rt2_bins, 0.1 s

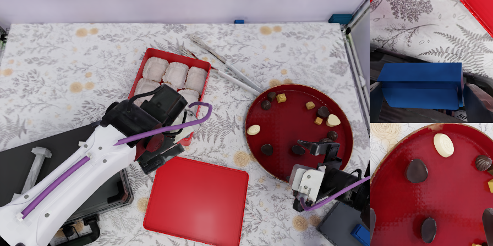R 270 -264 134, 54 62 -57, 82 -22 53, 88. L 318 91 103, 19 -2 -98, -85 -51 -16, 63. Camera 146 -1 755, 34 -2 -94, -3 -100 1

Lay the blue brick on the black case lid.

0 128 128 128 128 128 128 0 125 135 137 127 130 135 82
